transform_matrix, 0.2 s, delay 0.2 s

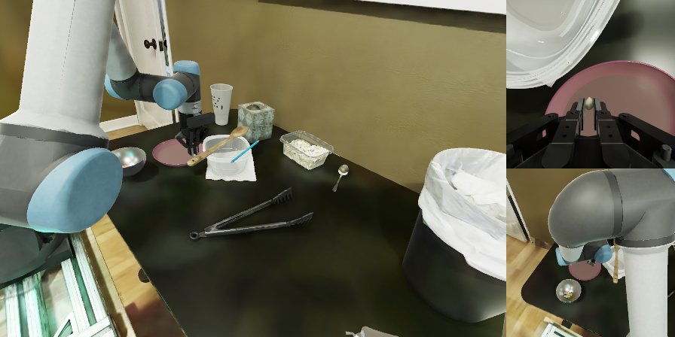R 480 243 28, 0 0 -100, -100 -5 0, 10. Camera 117 -469 501, 56 60 -57, 76 -65 7
matrix: 0.048 -0.999 0.003 0.480 -0.999 -0.048 0.001 0.243 -0.001 -0.003 -1.000 0.028; gripper: 0.010

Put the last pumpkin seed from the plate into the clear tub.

matrix: 0.049 -0.999 0.005 0.494 -0.999 -0.049 0.003 0.234 -0.003 -0.005 -1.000 0.109; gripper: 0.000
